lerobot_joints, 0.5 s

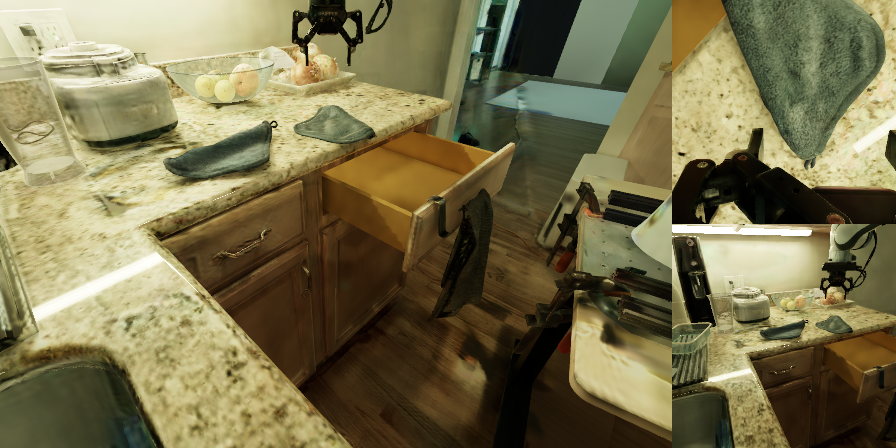R joints 1 30 2 -81 -4 114 58, 719 21 132, 4 -6 -100, 81 59 0, 88. Camera 276 675 261, 44 -68 -59, -84 -54 0
{"j1.pos": 1.0, "j2.pos": 30.4, "j3.pos": 2.0, "j4.pos": -80.8, "j5.pos": -3.8, "j6.pos": 113.5, "j7.pos": 57.8, "grip.pos": 100}

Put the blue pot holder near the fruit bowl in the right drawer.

{"j1.pos": -0.7, "j2.pos": 37.0, "j3.pos": 1.4, "j4.pos": -76.5, "j5.pos": -3.5, "j6.pos": 115.9, "j7.pos": 53.8, "grip.pos": 100}
